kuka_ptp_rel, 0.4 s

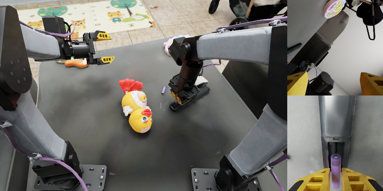R joints 22 101 64 -55 0 76, 275 -115 53, -2 0 -100, -81 -59 1, 9. L joints 12 102 57 4 69 -92, 414 156 171, 46 -86 -24, 66 15 74, 59. Camera -70 26 551, 58 0 -81, 3 -100 2

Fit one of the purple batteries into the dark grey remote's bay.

R: PTP_REL {A1 0.26, A2 0.17, A3 -2.86, A4 2.89, A5 0.49, A6 -0.10}
R: GRIP(3.8)
L: GRIP(59.9)
